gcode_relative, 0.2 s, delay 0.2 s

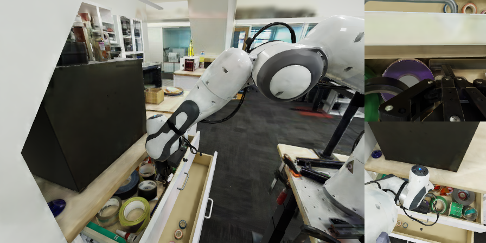R 644 13 -129, -14 10 -98, 2 99 10, 0. Camera 420 471 469, 27 -85 -45, -95 -32 3

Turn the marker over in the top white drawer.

G91 G1 X-4.9 Y-0.2 Z8.3 A-0.2 B1.3 C0.0 S0.0
